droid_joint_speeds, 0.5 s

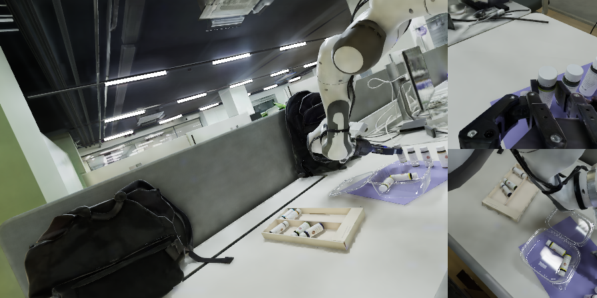R joints -6 67 -21 -75 -37 107 -45, 500 -418 73, -59 -67 -46, -74 68 -3, 23. Camera 75 582 391, 86 -51 -6, -49 -79 -38

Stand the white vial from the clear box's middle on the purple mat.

[0.00, 0.01, 0.00, 0.00, 0.00, 0.01, 0.02, 1.00]
